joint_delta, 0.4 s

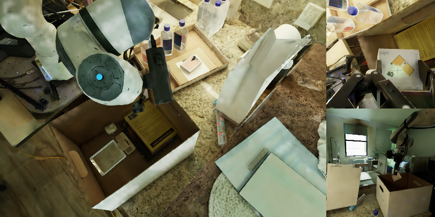R joints 56 5 -60 -122 27 102 111, 460 67 330, -29 39 -87, 72 -51 -47, 56. Camera 756 -140 883, -31 33 -89, 74 68 -1

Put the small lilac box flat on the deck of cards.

R512514541540558445422499
